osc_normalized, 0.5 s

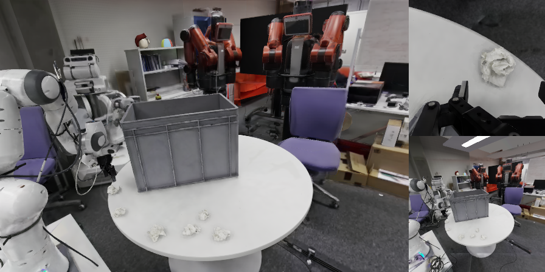R 388 329 88, -1 -2 -100, -4 100 -2, 87. Camera 63 -768 745, 64 65 -40, 69 -72 -7

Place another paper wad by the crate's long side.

[-0.002, 0.000, -0.210, -0.001, -0.002, -0.021, -0.97]
